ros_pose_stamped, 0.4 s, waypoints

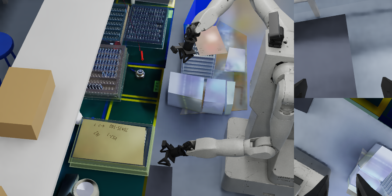R 547 -148 114, 20 13 -97, 54 -84 0, 33. L 604 286 -317, 79 6 -61, -2 -99 -13, 89. Base. Camera 463 1567 1830, 11 -62 -77, -98 -17 0
right_pose: {position: {x: 0.5468, y: -0.1478, z: 0.1142}, orientation: {x: -0.952, y: -0.279, z: -0.117, w: 0.036}}
right_gripper: {position: 0.0329}
left_pose: {position: {x: 0.6038, y: 0.2861, z: -0.3173}, orientation: {x: -0.895, y: 0.040, z: -0.441, w: 0.055}}
left_gripper: {position: 0.0888}
base: {forward: 0.0000, left: 0.0000, turn_left: 0.000}

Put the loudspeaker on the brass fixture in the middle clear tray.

right_pose: {position: {x: 0.5469, y: -0.1477, z: 0.1142}, orientation: {x: -0.952, y: -0.279, z: -0.118, w: 0.035}}
right_gripper: {position: 0.0333}
left_pose: {position: {x: 0.6038, y: 0.2862, z: -0.3173}, orientation: {x: -0.895, y: 0.040, z: -0.441, w: 0.055}}
base: {forward: 0.0197, left: 0.0058, turn_left: 0.000}
